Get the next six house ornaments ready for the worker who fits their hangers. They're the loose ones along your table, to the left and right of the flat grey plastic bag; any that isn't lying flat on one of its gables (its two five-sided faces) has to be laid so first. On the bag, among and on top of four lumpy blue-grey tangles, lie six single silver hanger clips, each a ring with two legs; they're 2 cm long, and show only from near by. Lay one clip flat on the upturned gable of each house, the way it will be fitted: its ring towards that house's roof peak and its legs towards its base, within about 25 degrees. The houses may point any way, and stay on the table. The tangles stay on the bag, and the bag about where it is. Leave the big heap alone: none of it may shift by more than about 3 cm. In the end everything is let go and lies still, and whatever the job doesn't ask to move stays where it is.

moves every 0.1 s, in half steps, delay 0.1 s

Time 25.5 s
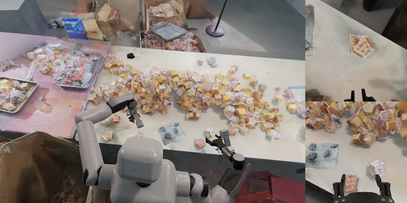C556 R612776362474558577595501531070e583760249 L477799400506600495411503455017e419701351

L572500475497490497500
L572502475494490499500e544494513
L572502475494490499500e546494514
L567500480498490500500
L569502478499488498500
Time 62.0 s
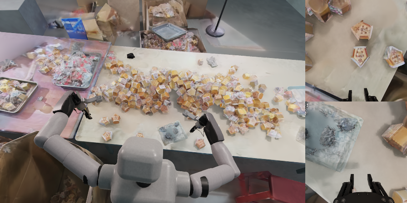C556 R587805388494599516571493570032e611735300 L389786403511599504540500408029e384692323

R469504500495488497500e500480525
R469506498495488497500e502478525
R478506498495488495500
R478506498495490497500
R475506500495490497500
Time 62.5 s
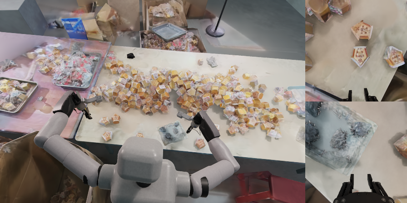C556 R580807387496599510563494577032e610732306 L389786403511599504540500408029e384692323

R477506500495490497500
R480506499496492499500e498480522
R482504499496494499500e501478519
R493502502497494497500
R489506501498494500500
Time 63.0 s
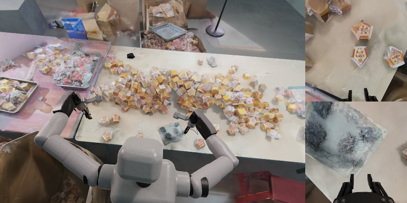C556 R576808386498600506558496581032e609729310 L389786403511599504540500408029e384692323

R490508499498494500500
R490508498496494499500e497486514
R490508499496494499500e498484516
R495504503499494498500
R491504502
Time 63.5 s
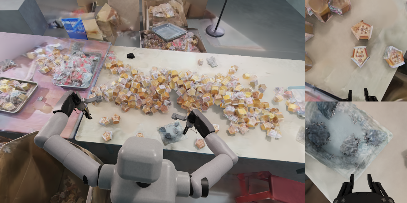C556 R574810386499600504554498584032e608728313 L389786403511599504540500408029e384692323

R490506499498496500500
R490508499496494499500
R490508499496494499500e496484516
R490506499e498482516
R496504501499496498500
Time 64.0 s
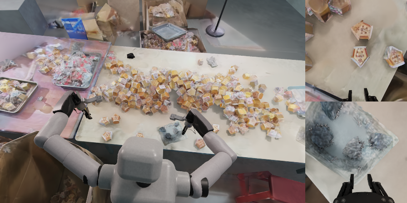C556 R572812386499600501551499586032e606726315 L389786403511599504540500408029e384692323

R494504500498494500500
R492506500
R494502500
R496502499
hold
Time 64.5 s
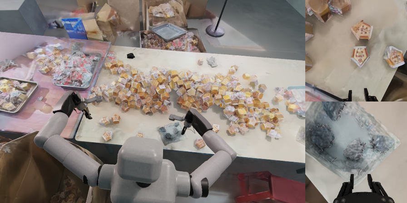C556 R571813386500600501549500587032e606725317 L389786403511599504540500408029e384692323

hold
R496506499498500500485
R496510499498502500485
R496512499500502500490
R496512499
R495512497498504500500
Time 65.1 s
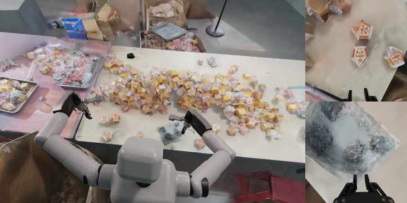C556 R571814386500600501550499587017e605726317 L389786403511599504540500408029e384692323

R494512499
R496508499
R497508497e501492502
R497510497e501492502
R502508500
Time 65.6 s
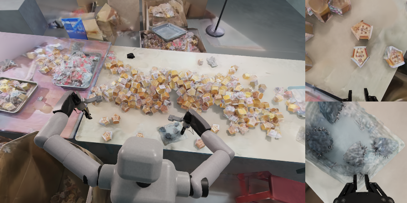C556 R570817386500600500551500586017e604727318 L389786403511599504540500408029e384692323

R500508502
R498510501
R497512497
R497512497
R497506497
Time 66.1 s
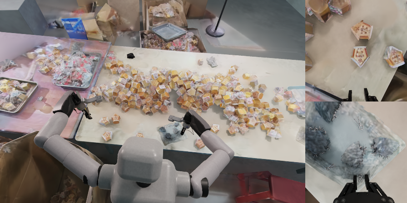C556 R571818386501600500551500586017e604727318 L389786403511599504540500408029e384692323

R497506497
R497504497
R497504495
R497504495
R497504495
R497504495
R497504497
R497504497
R497504495
R497504495
R497504495
R497504495
R497504495500500502483
R497504495500500502483
R500502498500500500492
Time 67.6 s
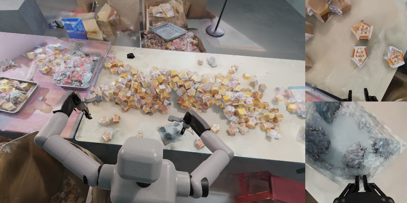C556 R570819386500600500551500586007e604727318 L389786403511599504540500408029e384692323

R500500498500500500495
R500500498500500500494
R502500500500500500494
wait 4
R503488497500502500494
R505478495
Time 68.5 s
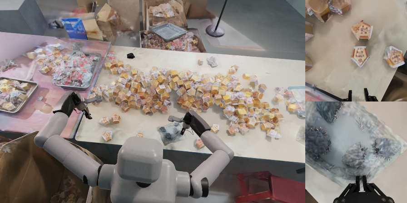C556 R570819386500600500551500586006e604727318 L389786403511599504540500408029e384692323

R507470498500504500494
R509470498500508498494
R512470495499512498494
R512470493499512498494
R514470495499512498494
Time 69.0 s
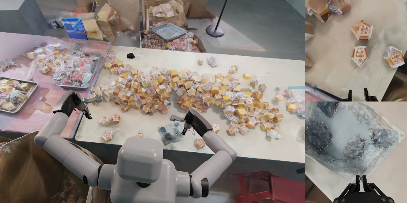C556 R574813383502600498558501581006e607724316 L389786403511599504540500408029e384692323

R512472493499512498494
R514474493500512498494
R517476492500512500494
R519478490500514498494e516474494
R519478488499514498494e517436506
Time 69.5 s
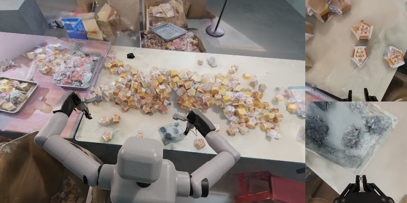C556 R577809379503600495566502575006e609721314 L389786403511599504540500408029e384692323

R525474492500510494494
R532472498503510495494
R528476497503510497494
R527482490502510499494
R525482490503510497494
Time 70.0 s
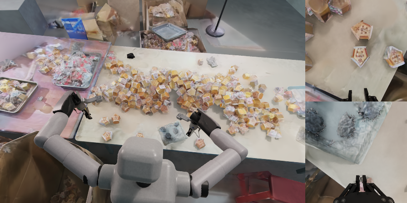C556 R582806376504600494574501567006e613709314 L389786403511599504540500408029e384692323

R523484489500510498494e511466490
R525484490502508499494
R525486492504508499494
R524490487504510501494
R524490487504508501494
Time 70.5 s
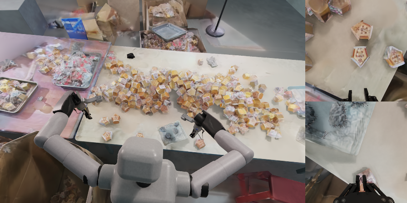C556 R588803372505600494579500561006e616704310 L389786403511599504540500408029e384692323

R524490487504508501494
R522496487503508503494e511480480
R519498488503508503494e509478482
R524496494504506501494
R518496494504504501494
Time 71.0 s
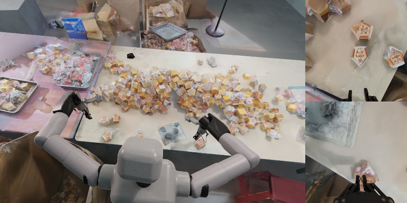C556 R595803368503600496584500555006e619702304 L389786403511599504540500408029e384692323

R517498492504504501494
R514496495
R512498495503504503494
R507500498
R507504498502504500494e500484498
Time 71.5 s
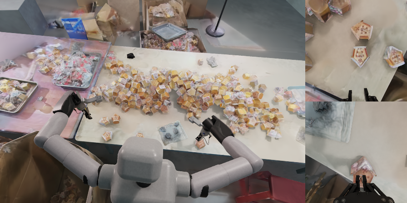C556 R598803366502600498585500552006e621701300 L389786403511599504540500408029e384692323

R505506497e500482502
R508500502502502500494
R505498505
R506502501504504501494
R506502501
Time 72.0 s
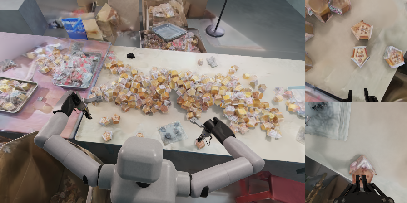C556 R600805365501600499587500549006e621699300 L389786403511599504540500408029e384692323

R503504497e500490500
R502504499501502502494e499488504
R505500503
R505500505502502500494
R504502501502504500494
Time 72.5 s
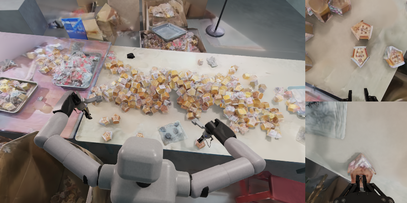C556 R602807363500600499588500548006e621698299 L389786403511599504540500408029e384692323

R504504499
hold
hold
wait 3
R500498502502500500514
R500500502500500500511
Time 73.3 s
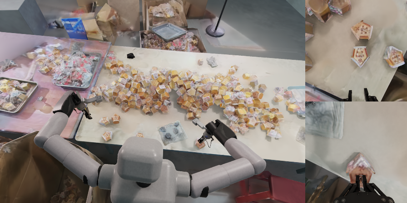C556 R602808363500600500589500546008e622699298 L389786403511599504540500408029e384692323

R500500502500500500509
hold
hold
hold
R496488499
R492478500
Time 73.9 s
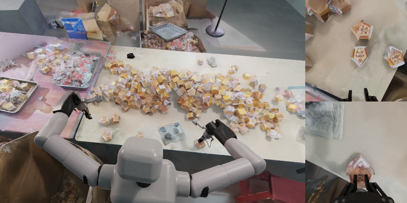C556 R602807363500600499589500546017e622698298 L389786403511599504540500408029e384692323

R493480504
R487484509502504500500
R481486510502506499500
R475486510502506499500
R472488505502504500500e496488509
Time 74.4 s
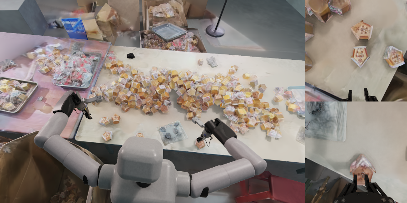C556 R599803364500600501590500543017e622698298 L389786403511599504540500408029e384692323

R474488506502504500500e495484511
R477488511504504499500
R472492512504504499500
R470496511502506500500
R469498509502506500500
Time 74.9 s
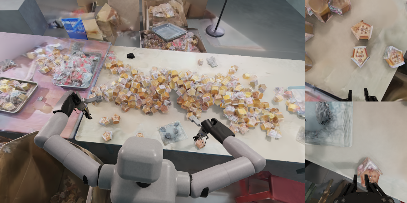C556 R592801366500600503592499538017e621696300 L389786403511599504540500408029e384692323

R471498509e491486520
R471500507502504500500e490484522
R474496512502506499500
R472498512502506499500
R470500511504504501500
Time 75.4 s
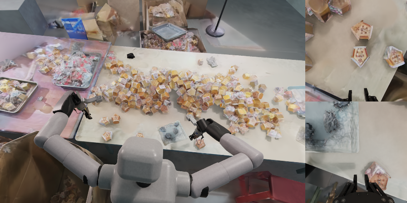C556 R585801367500600504594499533017e619695304 L389786403511599504540500408029e384692323

R471502509502504500500
R471504507502506500500
R469504509
R471504507502504500500
R471504507502506500500
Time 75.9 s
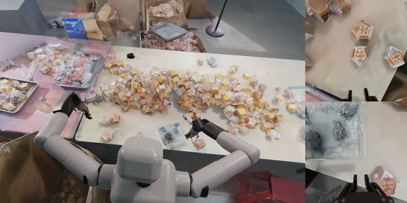C556 R577802370499600506596499528017e617695309 L389786403511599504540500408029e384692323

R471506507502506500500
R469508507502504500500
R471508507502504500500
R471508507502506500500
R471508507502506500500
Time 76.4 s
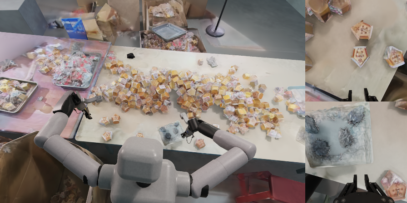C556 R571803371499600508597499523017e615695313 L389786403511599504540500408029e384692323

R472508505502504500500
R472510505502504500500
R474512506502506500500
R476512504
R480510505500504498500
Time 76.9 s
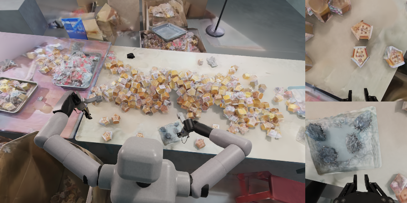C556 R564806373499600510598500518017e612697317 L389786403511599504540500408029e384692323

R482508506500504498500
R482508506502504500500e497522505
R486508505e500524500
R489512501
R493512502500504500500
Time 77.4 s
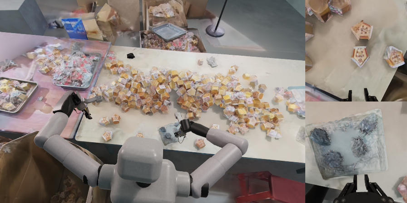C556 R560807374499599510599500515017e610700319 L389786403511599504540500408029e384692323

R493510502
R496510501
R495508503502502500500
R495508503e500518498
R493508502500502500500e500520498
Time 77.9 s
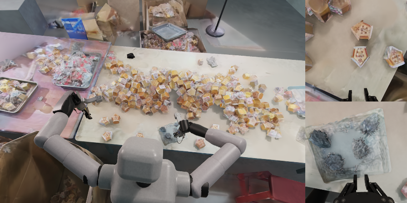C556 R558809375499599511599500513017e609702320 L389786403511599504540500408029e384692323

R494510499
R494510500500504500500
R494508500
R496508501
R495508503502502500500
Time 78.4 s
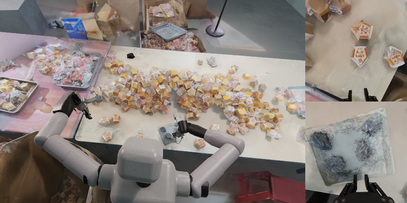C556 R557811375499599511599500511017e609705320 L389786403511599504540500408029e384692323

R495510503e500520498
R494508500e501522496
R499506498
hold
hold
